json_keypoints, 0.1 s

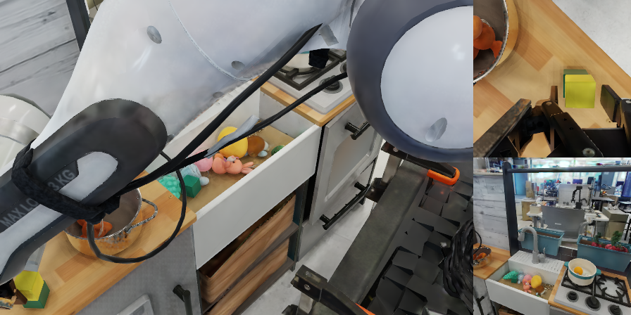R 680 315 215, 0 -12 -99, -57 82 -10, 48. Camera 240 422 823, 41 -55 -72, -80 -60 0
{"arm": {"points": [679.0, 329.5, 334.1, 698.8, 287.3, 218.4, 660.3, 342.9, 211.6]}}

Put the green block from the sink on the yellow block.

{"arm": {"points": [679.3, 329.2, 335.4, 699.6, 287.7, 219.7, 661.3, 342.5, 212.8]}}
